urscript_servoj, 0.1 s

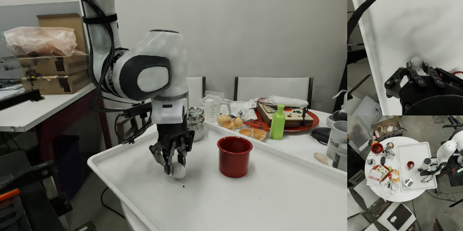R joints 6 43 -3 -132 5 175 90, 481 27 37, 1 0 -100, 100 -1 1, 39. Camera 158 -363 403, 59 70 -39, 75 -66 -6
servoj([0.1115, 0.7519, -0.0446, -2.3034, 0.0946, 3.0630, 1.5720])
rq_move(142)

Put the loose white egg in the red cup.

servoj([0.0792, 0.6406, -0.0353, -2.3509, 0.0048, 2.9846, 1.4090])
rq_move(254)
